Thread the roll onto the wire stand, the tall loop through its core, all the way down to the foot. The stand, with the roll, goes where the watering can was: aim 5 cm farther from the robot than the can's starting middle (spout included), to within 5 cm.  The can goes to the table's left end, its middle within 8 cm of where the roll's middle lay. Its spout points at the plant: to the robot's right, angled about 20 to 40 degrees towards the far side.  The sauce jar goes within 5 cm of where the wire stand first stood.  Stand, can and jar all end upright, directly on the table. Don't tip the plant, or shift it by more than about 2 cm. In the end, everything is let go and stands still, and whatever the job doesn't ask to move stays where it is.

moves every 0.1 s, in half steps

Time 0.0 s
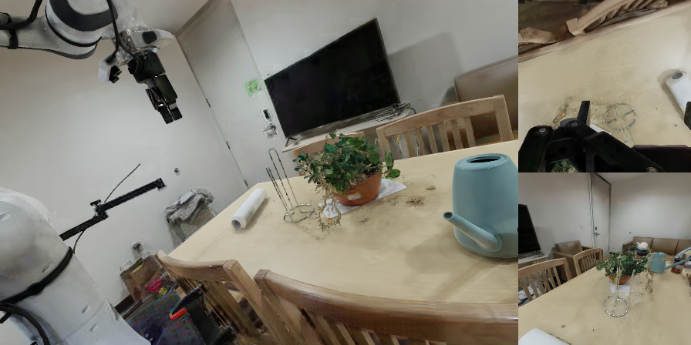C513 R450489421497600508446492584084e371425327

R499522522498496500500
R500544546498492498500
R500582584496488498500
R499614612496484498500
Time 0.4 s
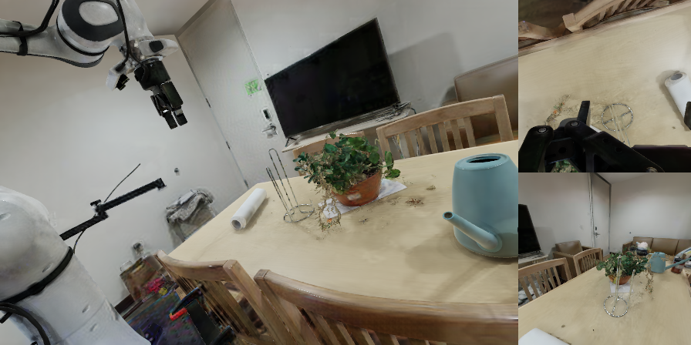C513 R450495427498600507442493582084e375424331

R499636628496480498500
R500648634498480500500
R500652632500482502500
R501654626502482502500
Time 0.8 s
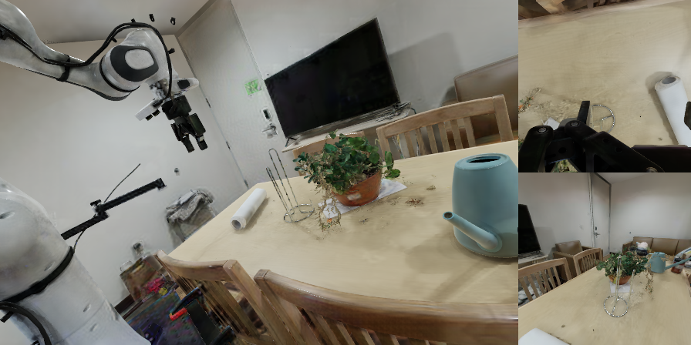C513 R449514444498600506435494576084e385421342

R503654622504480502500
R503654622506480502500
R503652624510476502500
R501652626512472503500
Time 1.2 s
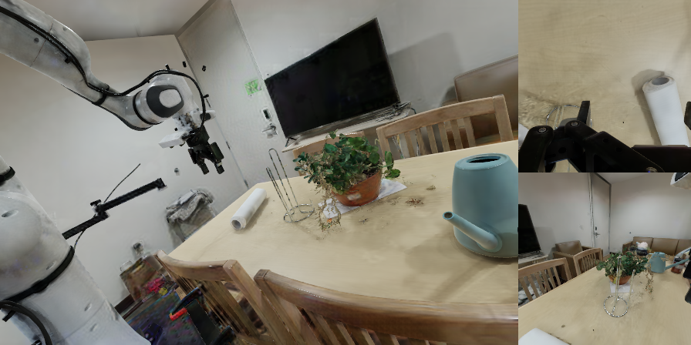C513 R448540462495599509428490568084e402423360

R498650630518468503500
R496648636520466505500
R490646639524462505500
R484644643526460507500
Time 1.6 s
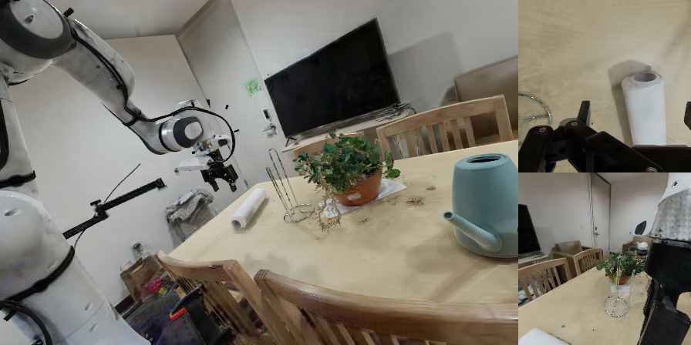C513 R446563479491598518418482554084e417432377

R482640635524464507500
R481636625522468507500
R488616601518476505500
R493596580514484501500
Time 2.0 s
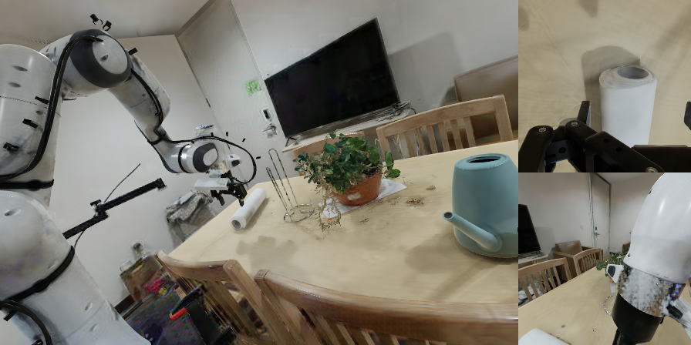C513 R442582494484595525412475540084e429446391

R500558554510490500500
R504526538506494498500
R505502524504494496500
R507492518504496496500
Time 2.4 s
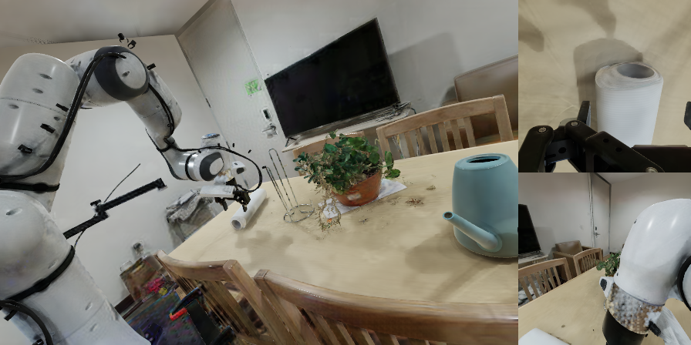C513 R441589498483595527412473538084e432452395

R507492512502496496500
R506494508502496496500
R504496506
R504500502
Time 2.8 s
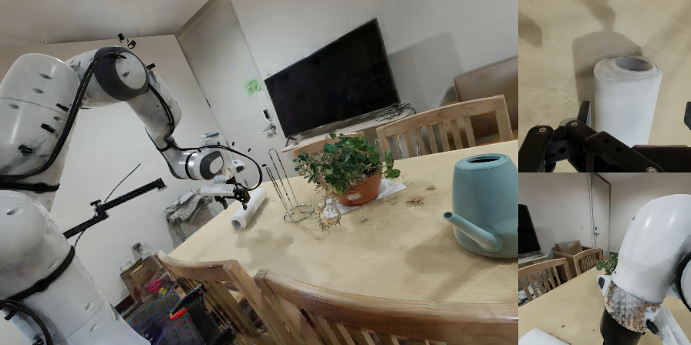C513 R441588499483595528411473536084e432452396

hold
R504502498
hold
hold
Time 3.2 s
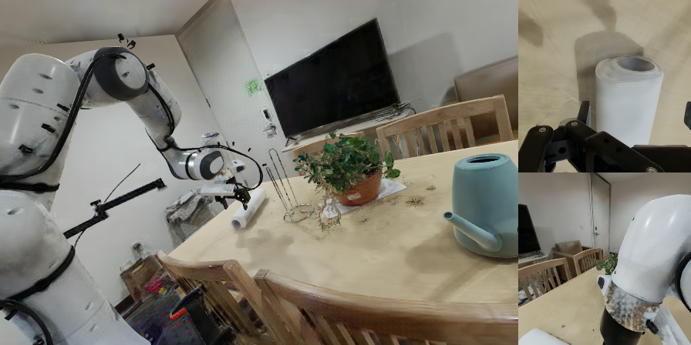C513 R442588499484595528410474536084e432452396

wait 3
R498504502
R496510502
R496514502
R496518504
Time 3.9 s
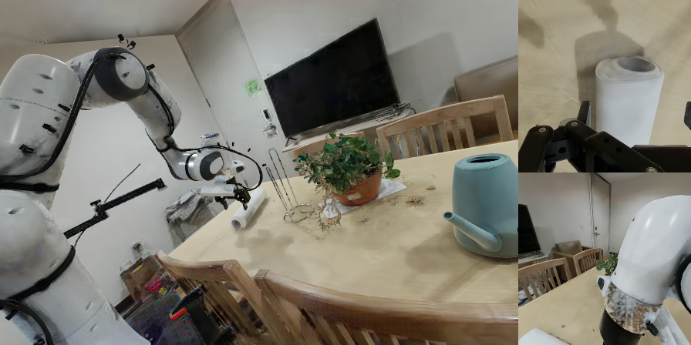C513 R441588499484595528410474536084e432453396

R496522504
R496522506
R496524508
R496524508
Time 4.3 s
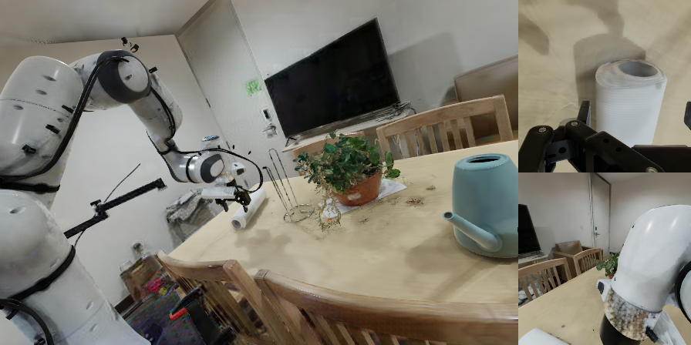C513 R441591499484595528410475536084e432454397

R496522508
R496522508
R496522510
R498522510
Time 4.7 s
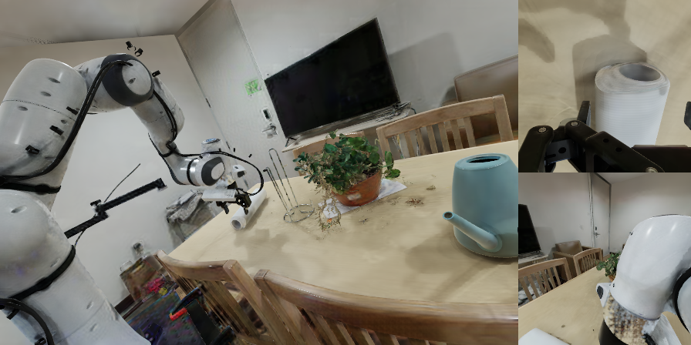C513 R440593500484595528410475535084e432456399

R498522510
R498524510
R498522510
R496522510
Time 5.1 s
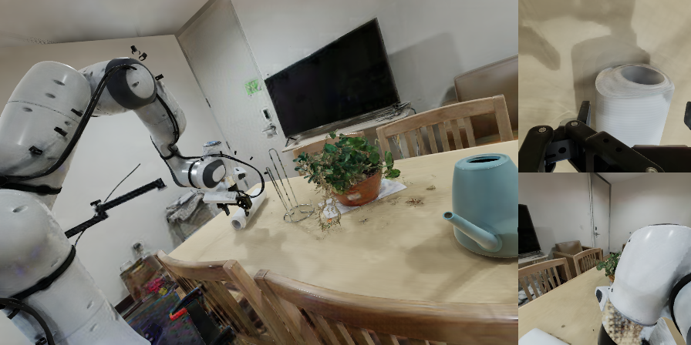C513 R440596500484595528410475535084e432458400

R497522512
R496520510
R496522510
R498524510
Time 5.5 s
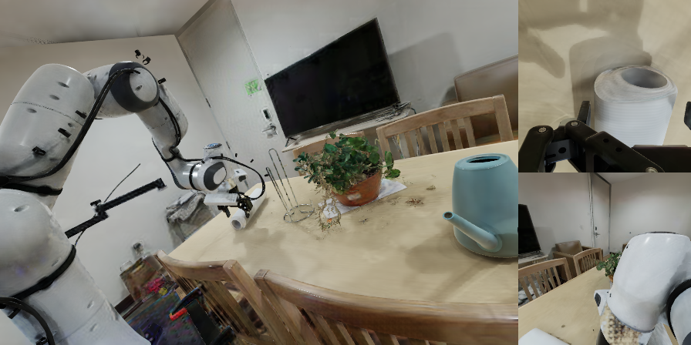C513 R439598501484595528410475535084e432459401

R498522510
R498522510
R497522512
R496522510
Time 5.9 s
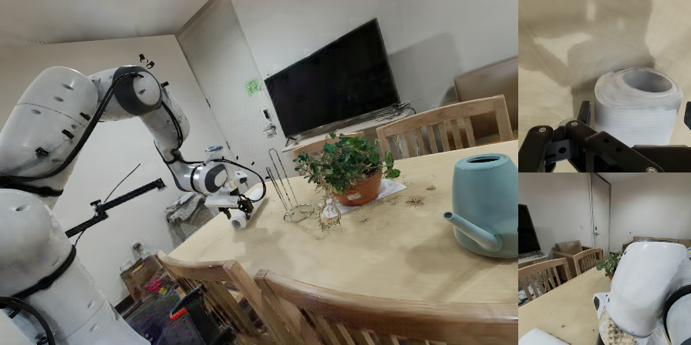C513 R439600502484595528410475535084e433461402

R496522510
R496524510
R498522510
R498516510
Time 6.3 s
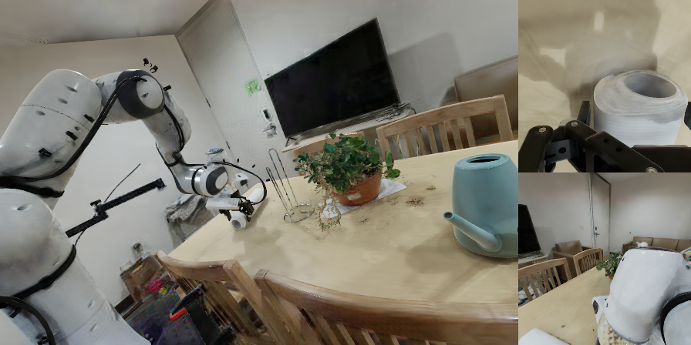C513 R439603503484595528410475535084e433463404

R500512508
R500508506
R500506504
R500506504
R498506504
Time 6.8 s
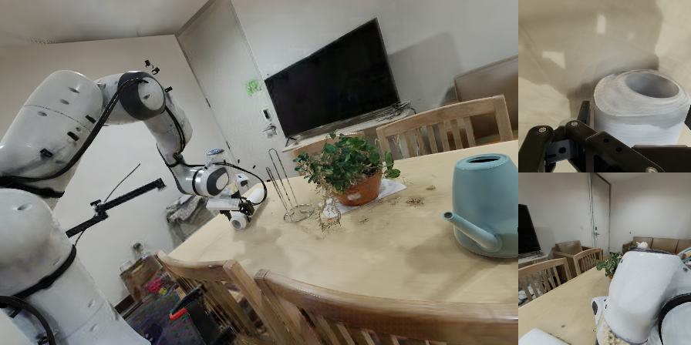C513 R439603503484595528410475535084e433464404

R498506504500502502460
R498504502500502502460
R498502502500502502460
R498502500500502502460
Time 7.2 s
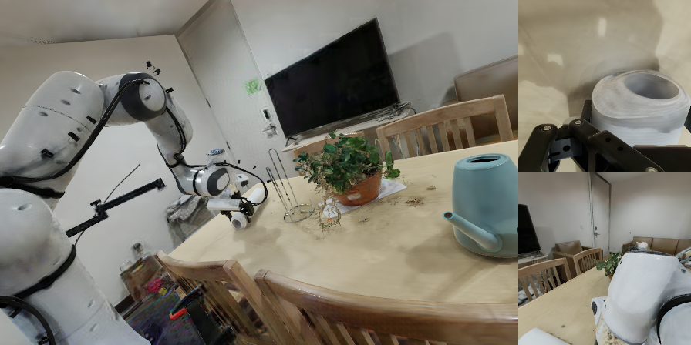C513 R439604503484595528410475535080e433465404

R498502500500502502460
R498502500500502502460
hold
hold
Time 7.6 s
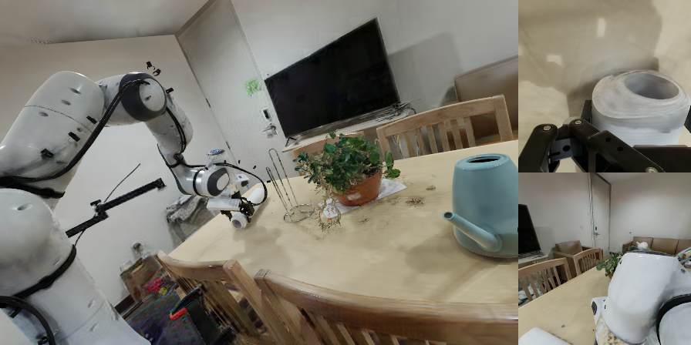C513 R439604504484595528410474536080e433465404

hold
hold
hold
hold
hold
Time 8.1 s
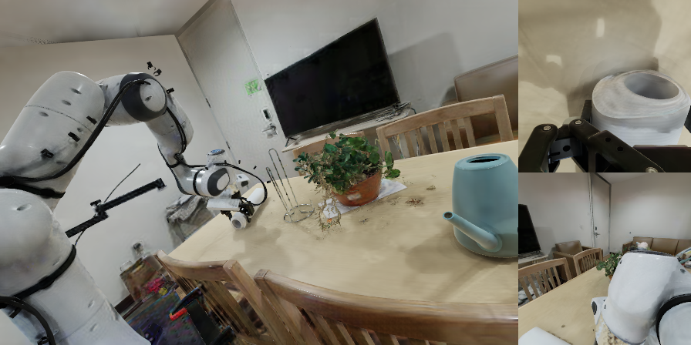C513 R439604504484595528411474536080e433465404

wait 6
R498472498
R500440498
R514388491498480498490
R531340483496464494490
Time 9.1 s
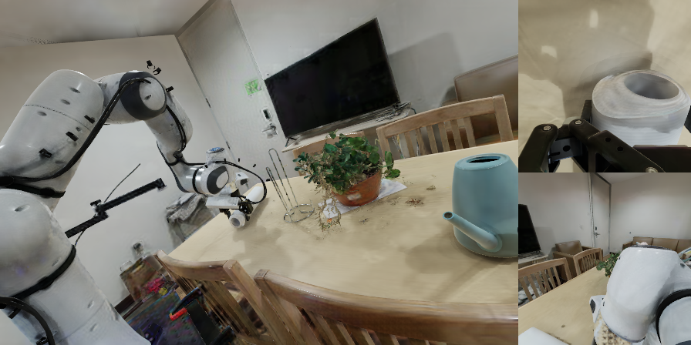C513 R439600505482594528410473533080e434462402

R555310470489440488490
R572300457485426481490
R576308451479420473490
R568322451477416467490
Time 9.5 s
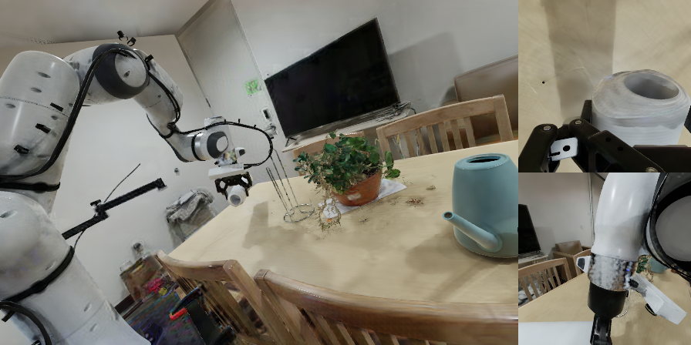C513 R450575501484598515401483502080e433451393

R554328456472418459490
R544330460470420455490
R534324462468424449490
R529316465466428445490
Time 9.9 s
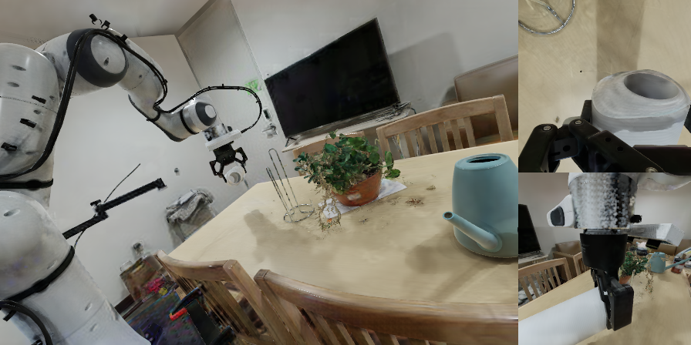C513 R457556496500600499405500469080e428444390

R524308463463432442490
R520302463461436440490
R520298461461440440490
R520296461461442438490
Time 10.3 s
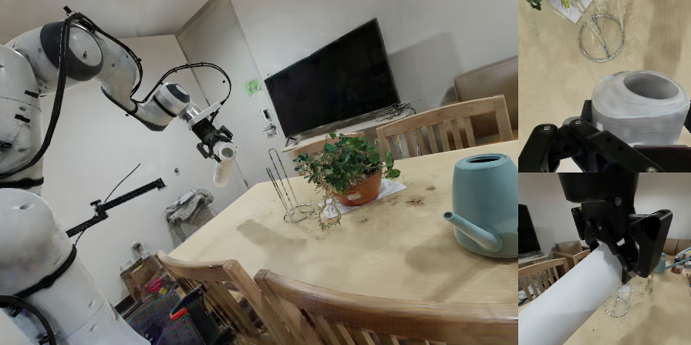C513 R461532493533593487424519438080e417438388

R526298459459444438490
R528298457459446438490
R538302454457446438490
R546304452457448438490
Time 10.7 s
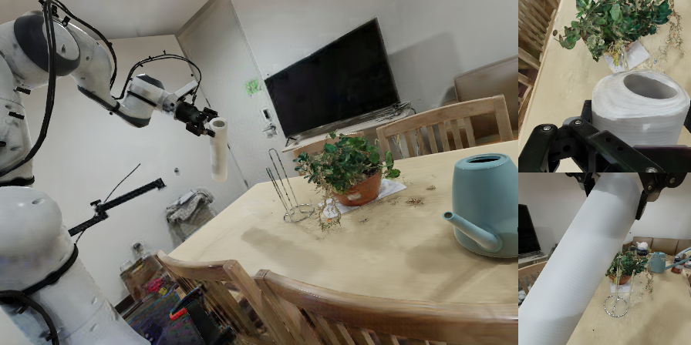C513 R466505491566574485452526416080e409433384

R568316445457448438490
R584328440457448440490
R607348437457446442490
R621364439462444444490
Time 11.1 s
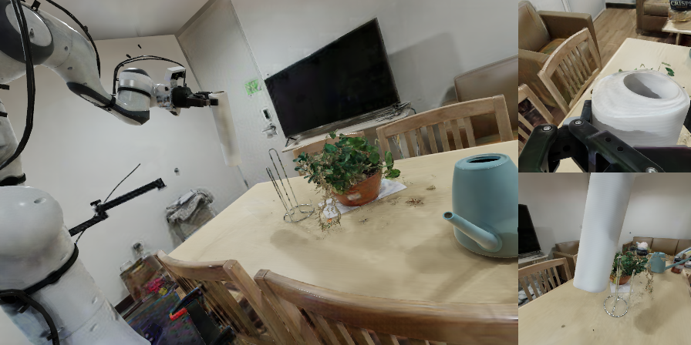C513 R479481489589545494485518403080e404428376

R629398438466444451490
R629424436470448459490
R596462442477460473490
R560488449483472483490
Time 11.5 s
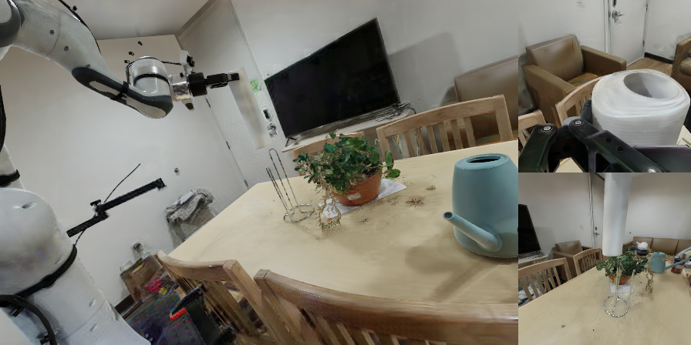C513 R504471484596523516515503401080e404424366

R518492463490484490490
R493486474494492494490
R483476479
R483468481
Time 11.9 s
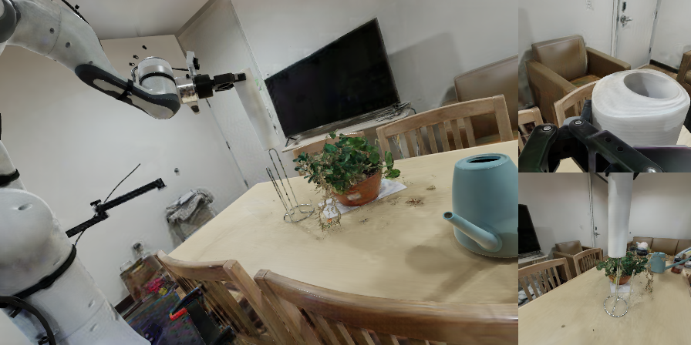C513 R506473483596521519520498402080e405424364

R483466481
R483466479
R485470481
R489480484
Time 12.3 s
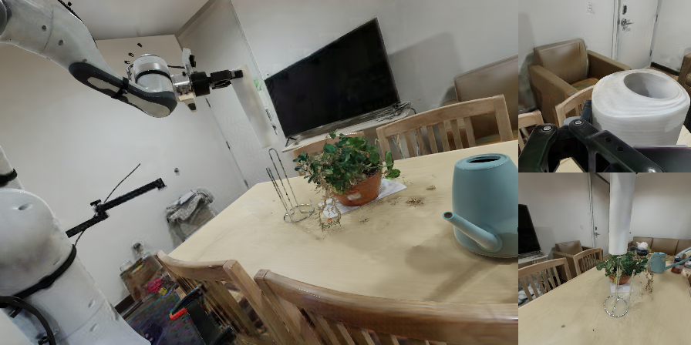C513 R505470481596520520521499402080e403423362

R493492488
R500502494
R504506500
R506506504
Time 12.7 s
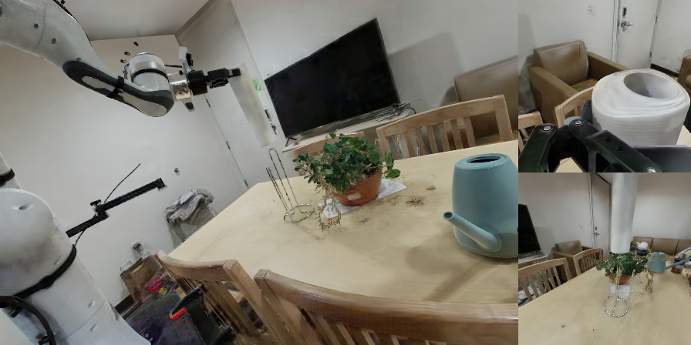C513 R504469479596519520521499402080e402422360

R504504506
R502504506
R502504506
R502504506
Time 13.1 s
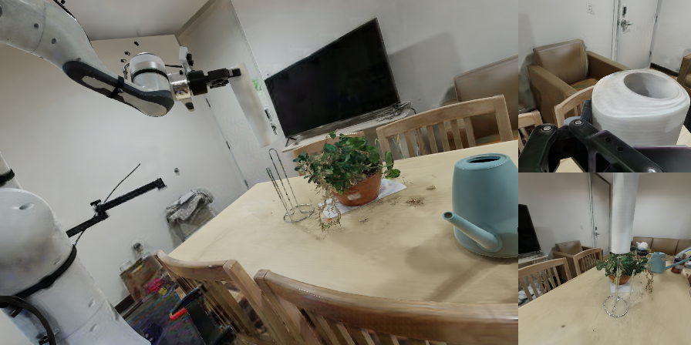C513 R504469479596520520521498402080e402422360

R504502506
R504502506
R504500506
R504498506
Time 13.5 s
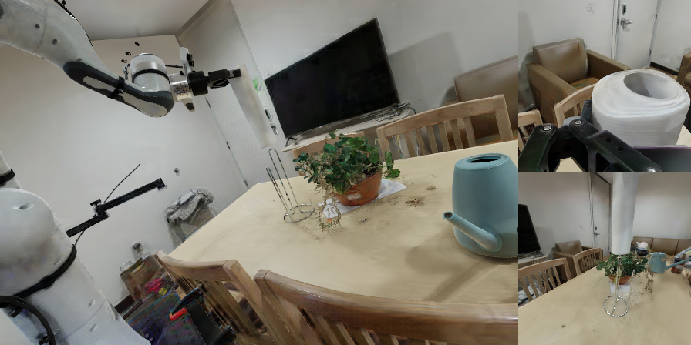C513 R504470479596520520521498402080e402422360

R502496506
R502496504
hold
hold
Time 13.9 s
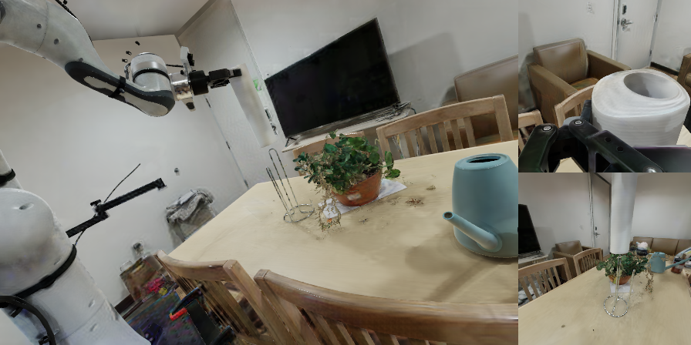C513 R504469480596520520521499402080e402423361

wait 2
R500506500
R502512502502500502490
R502516504
R502520504
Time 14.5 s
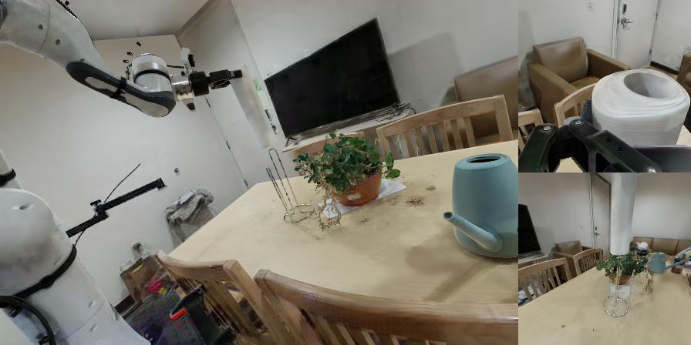C513 R505470480596521520521498402080e403423361

R502520504
R502520506
R502518504506500500490
R502518504506500500490
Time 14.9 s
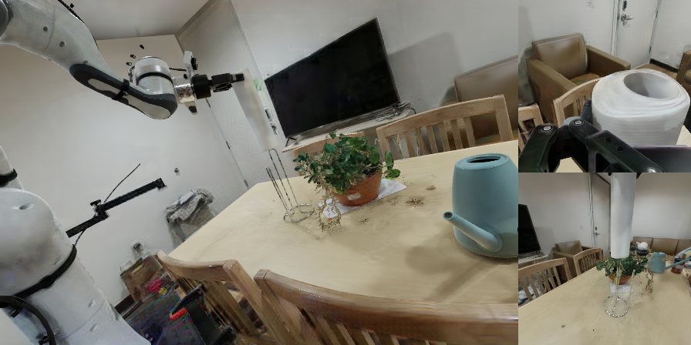C513 R505474481596522520521497402080e404423363

R500516502508500500490
R500516502508500498490
R500516500508500498490
R500516500506498498490
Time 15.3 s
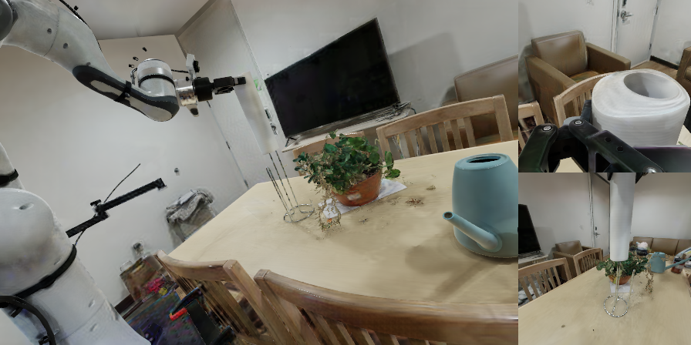C513 R505476481595523519520498402080e404423364

R498516500506498496490
R498516498506498496490
R498516498506498496490
R498518496506498496490
